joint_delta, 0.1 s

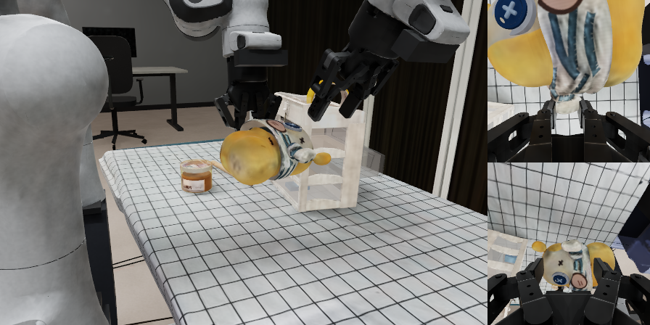R joints 33 -16 -40 -136 18 108 16, 408 -212 277, -19 47 -86, -95 -31 5, 60. L joints 5 -16 -42 -149 -30 139 29, 347 -26 193, -1 -18 -98, -100 -4 1, 24. Camera 93 -716 372, 32 90 -29, 94 -33 1

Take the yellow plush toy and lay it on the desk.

R500500500500500501500501 L502498494501503510481476
